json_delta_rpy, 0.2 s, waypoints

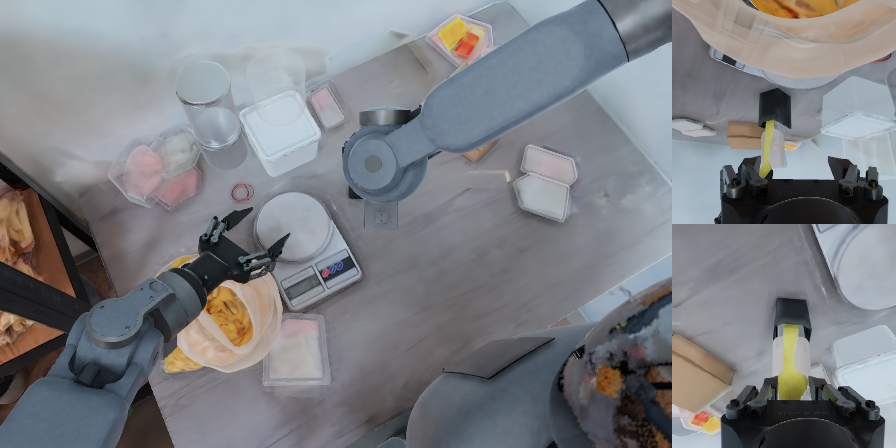R 479 -97 195, 47 -26 -84, 47 88 -1, 33. L 440 110 204, 37 -80 -47, 91 42 0, 74. Camera 127 163 951, 32 -18 -93, -49 -87 0

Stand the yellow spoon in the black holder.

{"right": {"position": {"x": 0.1, "y": -1.1, "z": -18.9}, "rotation": {"roll": -0.1, "pitch": -0.1, "yaw": 0.0}, "grip": 0.17}, "left": {"position": {"x": 0.0, "y": -0.8, "z": 0.6}, "rotation": {"roll": -0.1, "pitch": 0.0, "yaw": 0.0}}}
